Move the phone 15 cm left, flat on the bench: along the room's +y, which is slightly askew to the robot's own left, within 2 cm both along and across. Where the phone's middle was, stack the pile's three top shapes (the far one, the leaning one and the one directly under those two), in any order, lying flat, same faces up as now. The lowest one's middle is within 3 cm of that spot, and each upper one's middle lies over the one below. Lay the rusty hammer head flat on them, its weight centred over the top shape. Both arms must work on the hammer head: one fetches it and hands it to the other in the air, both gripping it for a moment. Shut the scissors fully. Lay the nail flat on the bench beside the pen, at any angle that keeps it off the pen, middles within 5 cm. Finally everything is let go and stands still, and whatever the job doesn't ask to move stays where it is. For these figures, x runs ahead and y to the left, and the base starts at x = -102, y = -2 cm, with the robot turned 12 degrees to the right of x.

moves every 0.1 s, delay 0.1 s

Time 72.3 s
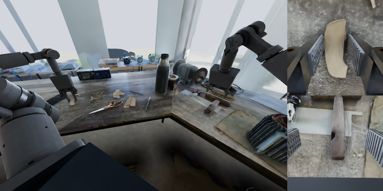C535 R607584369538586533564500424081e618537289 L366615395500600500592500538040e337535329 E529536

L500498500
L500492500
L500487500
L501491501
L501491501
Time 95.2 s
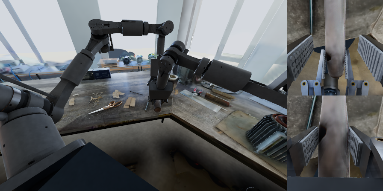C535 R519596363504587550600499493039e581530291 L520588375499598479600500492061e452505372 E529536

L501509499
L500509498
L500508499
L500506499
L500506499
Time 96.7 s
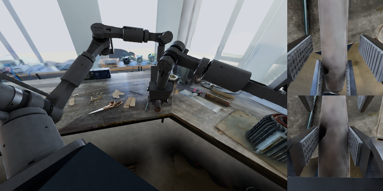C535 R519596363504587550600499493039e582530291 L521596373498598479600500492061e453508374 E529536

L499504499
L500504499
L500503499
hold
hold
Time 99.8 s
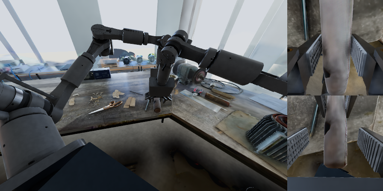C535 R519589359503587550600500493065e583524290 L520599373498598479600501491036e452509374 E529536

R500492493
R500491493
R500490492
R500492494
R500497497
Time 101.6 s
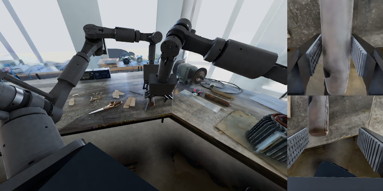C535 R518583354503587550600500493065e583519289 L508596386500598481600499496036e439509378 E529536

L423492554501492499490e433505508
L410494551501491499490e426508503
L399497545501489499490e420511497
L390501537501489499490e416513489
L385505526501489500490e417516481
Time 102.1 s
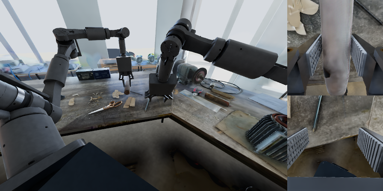C535 R518583354503587550600500493065e583519289 L463593412505599484599497512036e403512379 E529536

L383508513500488500490e420518473
L384510500499488500490e424520466
L388513489498489500490e431521461
L396515479498489500490e439521458
L406516471497489501490e447519456
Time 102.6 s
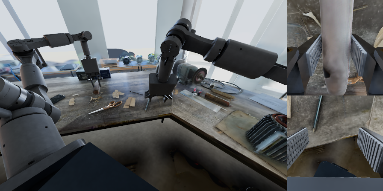C535 R518583354503587550600500493065e583519289 L404598414507599485595498531036e365522364 E529536

L417515467497491501490e456518457
L434513468498493500490e465517461
L449511471498494500490e473514466
L463509476498495500490e482510475
L479506486499497500490e490506485
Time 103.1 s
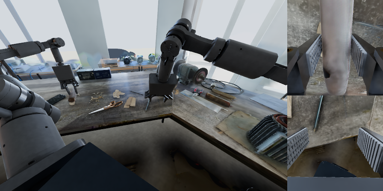C535 R518583354503587550600500493065e583519289 L368604399509598481590500544036e345530345 E529536

L493502495e496502494
hold
hold
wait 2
L500503500
L500506500
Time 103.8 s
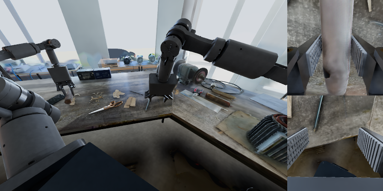C535 R518583354503587550600500493065e583519289 L364605396509598481589500546036e343531342 E529536

L500507500
L500506500
L501505500
L500505500
L500504500
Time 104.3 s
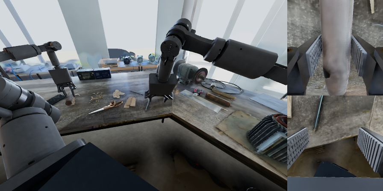C535 R518583354503587550600500493065e583519289 L364608396509598481589500545036e343531341 E529536

L500503500
L500504500
L500505500
L500505499
L500505499
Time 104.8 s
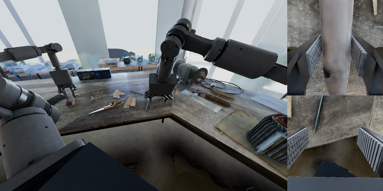C535 R518583354503587550600500493065e583519289 L364610396509598481589500545036e343531341 E529536

L500504500
L501504500
L501505500
L500503500
hold
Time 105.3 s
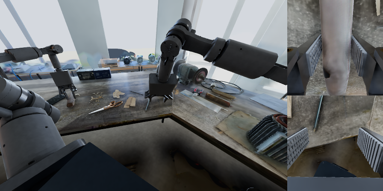C535 R518583354503587550600500493065e583519289 L364612396509598481589500545036e343531341 E529536

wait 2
L500500500500500500525
L500499500500500500525
L500499501500500500524
L500499501500500500510
L500493502
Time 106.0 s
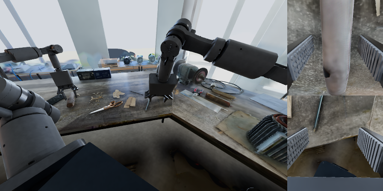C535 R518583354503587550600500493065e583519289 L364612396509598481589500546059e343531341 E529536

L499488502
L500489503
L500489503
L499487503
L500490503
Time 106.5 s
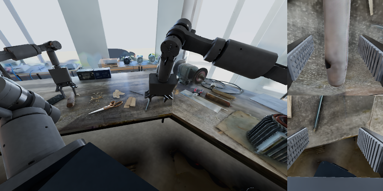C535 R518583354503587550600500493065e583519289 L364607397509598481589500546059e343531342 E529536

L500490503
L499487502
L500489503
L500490503
L499488503
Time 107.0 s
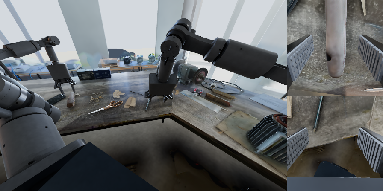C535 R518583354503587550600500493065e583519289 L363601398509598481589500546059e344531344 E529536

L499490503
L500495502
hold
hold
hold
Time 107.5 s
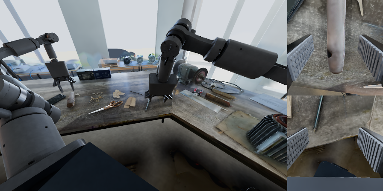C535 R518583354503587550600500493065e583519289 L363598399509598481589500546059e345530345 E529536

L503500502e501500502
L510499507501499501500e505498506
L520498515501497502500e510495513
L529498521501496502500e516492520
L538497527502495503500e521489524
L547497529502493504500e526488528
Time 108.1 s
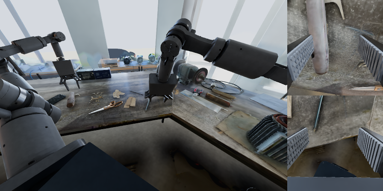C535 R518583354503587550600500493065e583519289 L372597406508598484586502550059e350528351 E529536

L555498530502493504500e531487531
L563498530503492503500e536486532
L569500527503491504500e541485532
L574500524503491504500e546484531
L579500520503491503500e550484529
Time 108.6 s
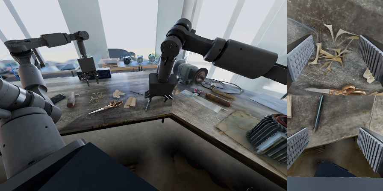C535 R518583354503587550600500493065e583519289 L404596421504599490576504565059e368521366 E529536

L580502514503490502500e552486526
L579504508503490502500e553487522
L577505503503490502500e554488518
L574506498502490502500e554490515
L570507494502491502500e552491511
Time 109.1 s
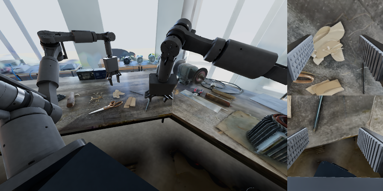C535 R518583354503587550600500493065e583519289 L445598427502600496561502579059e394513378 E529536

L564508491502492502500e548493508
L556509489502493501500e542494504
L547508489502493500500e535495502
L536507490501495501500e529496501
L526505492501497501500e523498500
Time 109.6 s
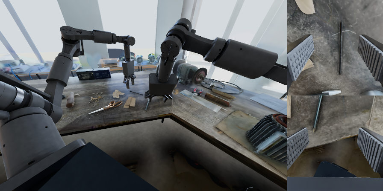C535 R518583354503587550600500493065e583519289 L475602422500600499548501588059e415510381 E529536

L515503495e512499500
L506501498e505500500
hold
hold
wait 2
L501505499500499500464
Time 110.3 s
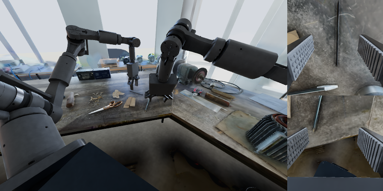C535 R518583354503587550600500493065e583519289 L481603420500600500547500588059e421510381 E529536

L503509499500500500464
L503509499500501500474
L503508499500501500494
L502508499500500500508
L502508499
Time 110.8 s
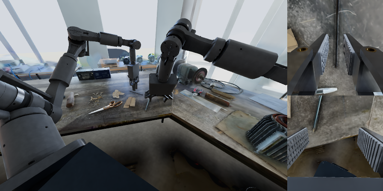C535 R518583354503587550600500493065e583519289 L482606420500600500547500589021e422511381 E529536

L502507500499501500500
L501506500
L501506500
L501505499
L501505499
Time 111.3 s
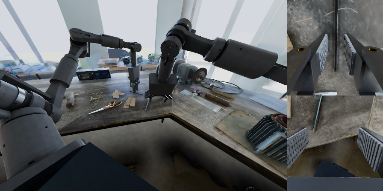C535 R518583354503587550600500493065e583519289 L483610420500600499547500588022e423512382 E529536

L501505500
L501505500
L500503500
L500503500
L500504500
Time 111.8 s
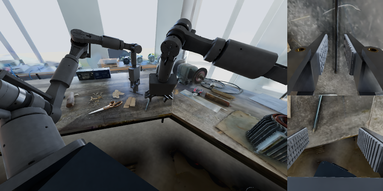C535 R518583354503587550600500493065e583519289 L483612420500600499547500588022e424513382 E529536

L500505500
L500505500
L500505500
L500505500
L500504499
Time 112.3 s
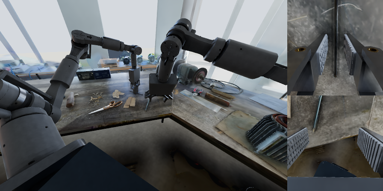C535 R518583354503587550600500493065e583519289 L483614420501600499547500588022e424514382 E529536

hold
hold
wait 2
L500500500500500500494
L500500500501500500494
L500500500500500500489
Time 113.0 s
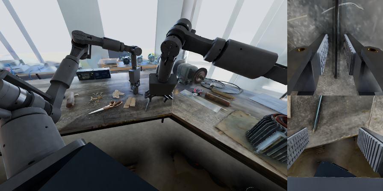C535 R518583354503587550600500493065e583519289 L483615419500600499547500588019e424514382 E529536

L500500501500501500491
L500501501500500500493
L500500500500500500495
hold
hold
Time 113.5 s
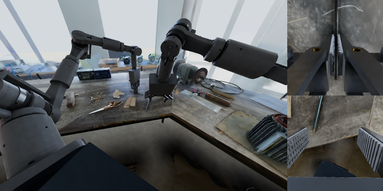C535 R518583354503587550600500493065e583519289 L483615420500600500547500588004e424514382 E529536

hold
L500494500500500500504
L500488500
L501488500
L501487500
L501486500
L501487501
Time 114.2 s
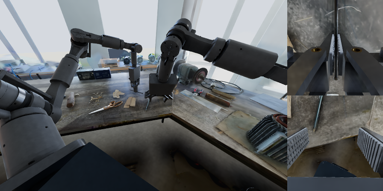C535 R518583354503587550600500493065e583519289 L483610419500600500548501588004e424512382 E529536

L500494501
L500498500
hold
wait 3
L502500497500503500500e501500500
L507501490500511500500e503500500
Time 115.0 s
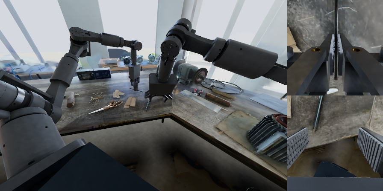C535 R518583354503587550600500493065e583519289 L484607419500600500548500588004e424511381 E529536

L514502481500521500500e505499499
L519502472499529500500e507499499
L522502465499536500500e508499499
L523502460500540500500e508499499
L521502458500541500500e508498499
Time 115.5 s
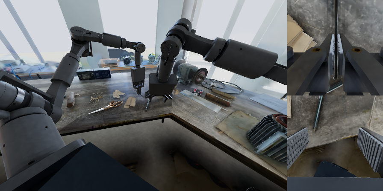C535 R518583354503587550600500493065e583519289 L491608406499600499585501553004e426510381 E529536

L519501459500540500500e508498498
L516500462500538500500e508498499
L513500466500533499500e506498499
L509500474500525499500e504499499
L504500485501514500500e503500499
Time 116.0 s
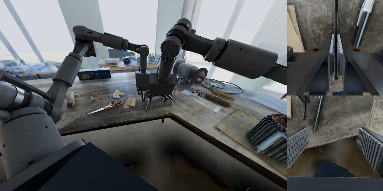C535 R518583354503587550600500493065e583519289 L500609387500600499599500488004e430510380 E529536

L502500495501505500500e502500500
hold
hold
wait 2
L499503500500501500500
L499505500500503500500
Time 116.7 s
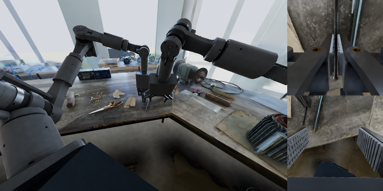C535 R518583354503587550600500493065e583519289 L500609384500600500598500479004e430510380 E529536

L499505501
L499505501499502500500
L499505501499503500500
L499505501
L499503500
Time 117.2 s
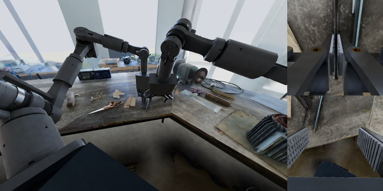C535 R518583354503587550600500493065e583519289 L500611384500600499597500474004e430511381 E529536

L499503500
L500504501
L500505500
L500505500
L499505500
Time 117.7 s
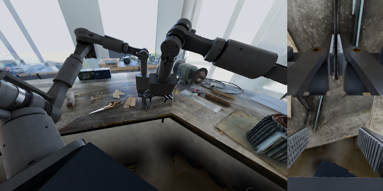C535 R518583354503587550600500493065e583519289 L500613385500600499597500474004e430512381 E529536

L499505500
L500505500
L500503500
hold
hold
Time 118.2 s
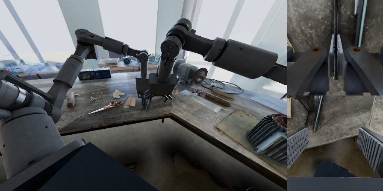C535 R518583354503587550600500493065e583519289 L500615385500600499597500474004e430513381 E529536

hold
L500500500500501500517
L500500500500501500517
L500499500500500500515
L500498500500500500505
L500493500
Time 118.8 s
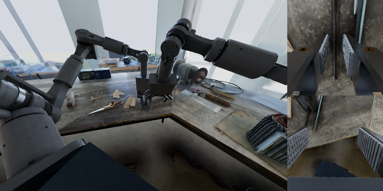C535 R518583354503587550600500493065e583519289 L500615385500600499596500474019e430513381 E529536

L500487500
L501490500
L501490501
L500487500
L501490500
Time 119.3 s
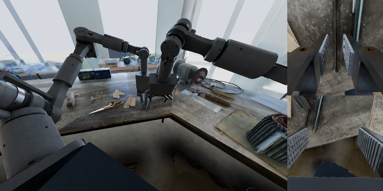C535 R518583354503587550600500493065e583519289 L500610384499600499596500474019e430511381 E529536

L501490500
L500487500
L501490500
L501490500
L500487500
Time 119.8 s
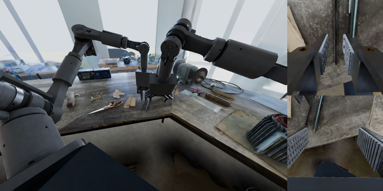C535 R518583354503587550600500493065e583519289 L500605384500600499596500474019e429508380 E529536

L501490501
L501490501
L500487500
L501490500
L501496500
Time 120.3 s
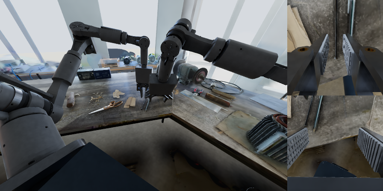C535 R518583354503587550600500493065e583519289 L500599384500600499596500474019e429506379 E529536

hold
hold
hold
hold
hold
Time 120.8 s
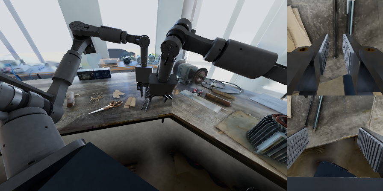C535 R518583354503587550600500493065e583519289 L500598385500600499596500473019e429506379 E529536

hold
hold
hold
hold
hold
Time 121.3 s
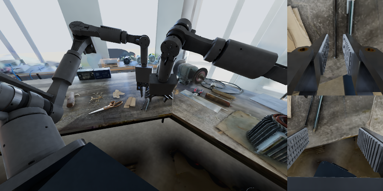C535 R518583354503587550600500493065e583519289 L500598385500600499596500473019e429506379 E529536

hold
hold
hold
hold
hold
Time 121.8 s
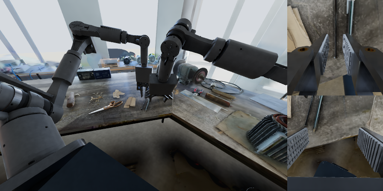C535 R518583354503587550600500493065e583519289 L500598385500600499596500473019e429506379 E529536

done
